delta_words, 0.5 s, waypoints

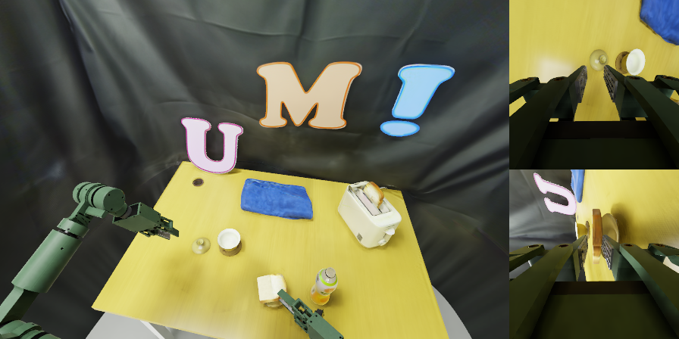R 98 862 296, -61 31 73, 20 95 -23, 24. L -298 765 475, 34 91 23, 93 -36 7, 28. Base. Camera 923, 0 68 73, 100 0 0

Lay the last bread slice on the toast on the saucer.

R right 30 up 60 near 40 tipaway 0 open 3 L tipaway 0 open 1 B500500500
